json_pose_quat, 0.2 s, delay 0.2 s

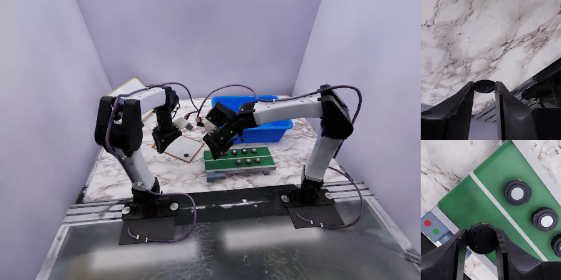R 172 40 110, 32 42 -85, 79 -62 -1, 29. L 215 266 115, -2 1 -100, -83 -56 1, 22. Camera -386 112 710, 73 -6 -68, -8 -100 0
{"right": {"position": [0.172, 0.040, 0.110], "rotation": [0.125, -0.864, -0.421, -0.247], "gripper": 0.029}, "left": {"position": [0.215, 0.266, 0.115], "rotation": [0.001, 0.883, -0.470, -0.010], "gripper": 0.022}}

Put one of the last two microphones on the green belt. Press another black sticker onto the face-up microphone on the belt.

{"right": {"position": [0.168, 0.043, 0.084], "rotation": [0.125, -0.865, -0.408, -0.263], "gripper": 0.015}, "left": {"position": [0.194, 0.286, 0.133], "rotation": [-0.002, 0.839, -0.543, -0.006], "gripper": 0.012}}
